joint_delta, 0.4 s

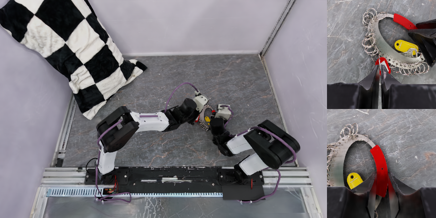R joints 34 87 9 49 39 20, 290 -225 19, 91 -14 -38, -16 -99 -2, 18. L joints -58 113 67 12 -8 -5, 293 -121 62, 55 -62 -55, -75 -66 0, 1. Camera -167 14 956, 48 3 -88, 1 -100 -3

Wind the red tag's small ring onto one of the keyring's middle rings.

R491505493491466487482 L517588715181526482499
